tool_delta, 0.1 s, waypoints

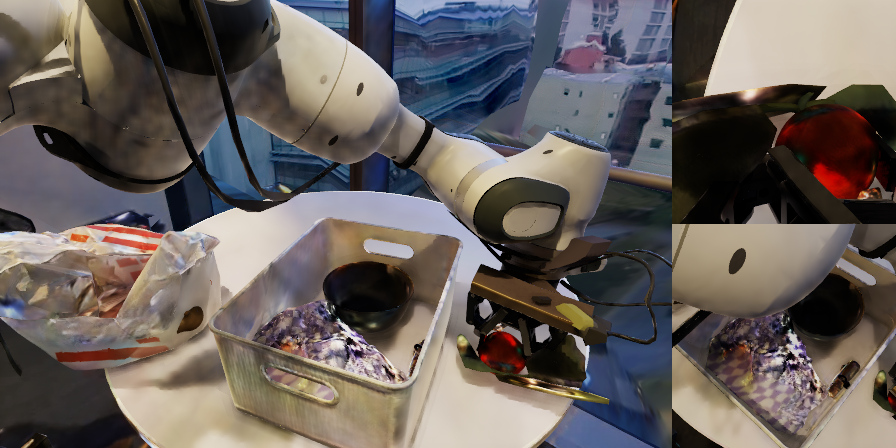R 250 483 487, -10 99 2, -82 -9 56, 55. Camera 544, -1 46 89, 100 2 0

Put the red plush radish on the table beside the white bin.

R491493514499496500461
